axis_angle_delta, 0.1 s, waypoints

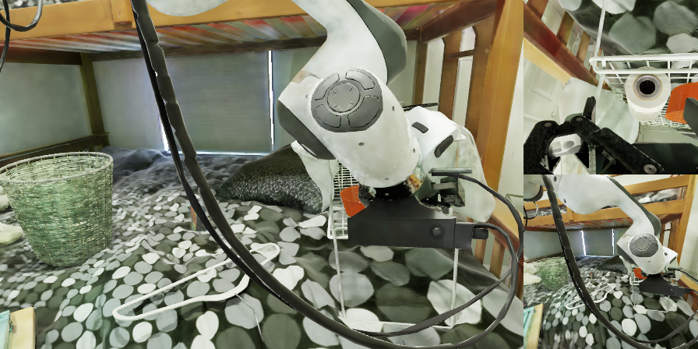R 722 -181 258, 76 22 -61, -41 89 -20, 83. Camera 221 -488 492, 50 82 -29, 84 -54 -5

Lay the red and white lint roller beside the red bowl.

position: -5.7 -0.7 4.0; rotation: 0.50 -0.48 0.72 1.6; gripper: 8.8
